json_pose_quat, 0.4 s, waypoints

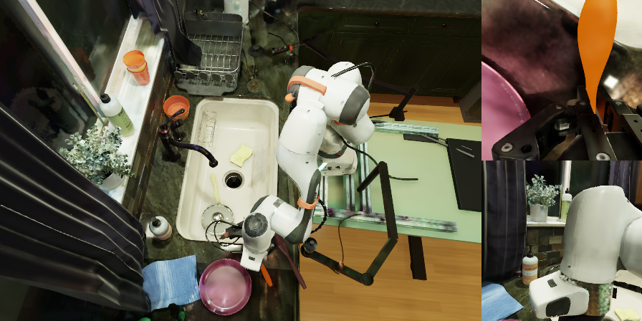R 236 496 14, -8 11 -99, -84 -55 0, 14. Camera 261 698 1221, 7 -45 -89, -99 -14 -1
{"arm": {"position": [0.236, 0.496, 0.014], "rotation": [0.032, -0.878, 0.474, 0.060], "gripper": 0.014}}

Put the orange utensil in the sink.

{"arm": {"position": [0.237, 0.486, 0.051], "rotation": [0.032, -0.877, 0.474, 0.063], "gripper": 0.000}}
